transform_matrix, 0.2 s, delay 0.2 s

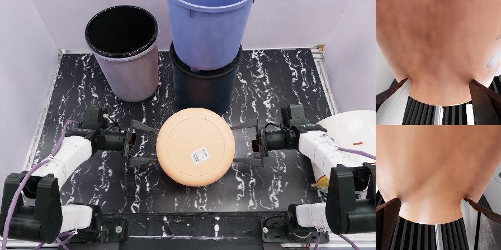R 199 -117 211, 0 98 -19, -88 -9 -47, 78. L 194 113 207, 1 -97 -22, 89 -9 45, 78. Camera -182 14 958, 51 0 -86, 1 -100 0
right matrix: 0.477 -0.879 -0.001 0.199 -0.170 -0.094 0.981 -0.117 -0.862 -0.468 -0.194 0.211; gripper: 0.078
left matrix: 0.464 0.886 0.011 0.194 0.203 -0.094 -0.975 0.113 -0.862 0.454 -0.224 0.207; gripper: 0.078

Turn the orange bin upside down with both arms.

right matrix: 0.105 -0.991 -0.085 0.218 -0.302 -0.114 0.947 -0.106 -0.948 -0.073 -0.311 0.170; gripper: 0.077
left matrix: 0.088 0.995 -0.053 0.216 0.310 -0.078 -0.948 0.112 -0.947 0.067 -0.315 0.172; gripper: 0.077
